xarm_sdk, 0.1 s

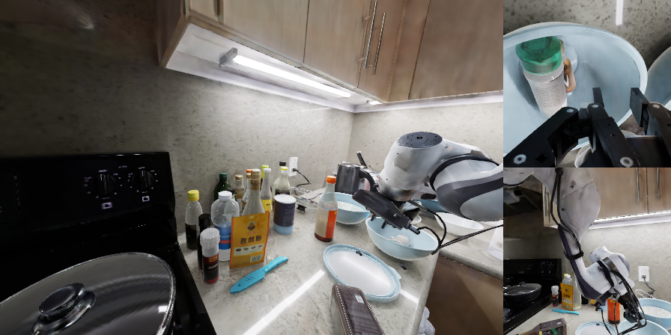R 554 -284 95, 22 -44 -87, 96 -7 28, 33. Camera 378 394 393, 81 -54 -21, -55 -84 3
arm.set_servo_cartesian([553.7, -284.5, 95.1, 162.1, 24.0, 78.3])
arm.set_gripper_position(315)

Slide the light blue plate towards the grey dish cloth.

arm.set_servo_cartesian([527.8, -259.2, 140.1, 163.1, 20.4, 86.1])
arm.set_gripper_position(318)
